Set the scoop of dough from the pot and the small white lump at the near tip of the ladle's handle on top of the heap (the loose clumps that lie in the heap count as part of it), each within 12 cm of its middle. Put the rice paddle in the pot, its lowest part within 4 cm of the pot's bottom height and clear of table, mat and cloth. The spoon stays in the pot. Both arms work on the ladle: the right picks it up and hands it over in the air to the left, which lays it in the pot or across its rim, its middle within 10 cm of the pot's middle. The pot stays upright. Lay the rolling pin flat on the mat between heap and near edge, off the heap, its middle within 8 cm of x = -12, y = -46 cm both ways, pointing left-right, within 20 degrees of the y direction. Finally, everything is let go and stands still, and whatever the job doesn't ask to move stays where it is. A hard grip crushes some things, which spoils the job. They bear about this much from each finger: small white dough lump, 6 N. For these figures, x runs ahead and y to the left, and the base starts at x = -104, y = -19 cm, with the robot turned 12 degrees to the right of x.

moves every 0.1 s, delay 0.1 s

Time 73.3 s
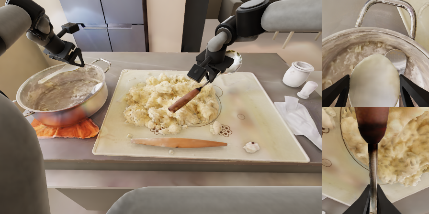C546 R545587367512598513433499575008e589507290 L415586394519589542590501457065e430528292

R478497490498517499493 L480530494500504500490
R476498489498516500493 L486533496500504499490
R475499488498516500493 L488533497500503499490
R477498489499515500493 L493531498
R479497491499513500493 L500527500501503499490
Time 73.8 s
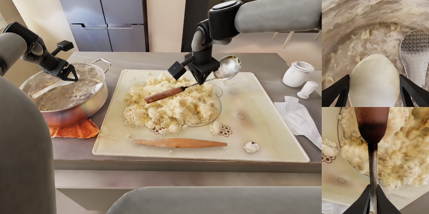C546 R535586363516598508460499592008e582506294 L406601391520589540588501453065e428535292

R483497493499510500493 L499521501501503499490
R489498495498505500493 L498511501
R492498496498505500493 L500508501
R494498497499506500493 L502508502
R492498497499506500493 L502509502
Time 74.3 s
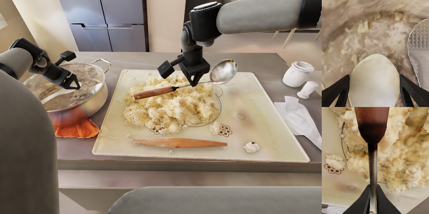C546 R529586361518598505473500596008e577507296 L405610390521589540587501451065e430540293

R492498497499505501493 L501509501
R493497498499504501493 L501507501
R495498498499504500493 L502505502e500507500
R494499497499504500493 L501506502
R493499496498504500493 L501507500
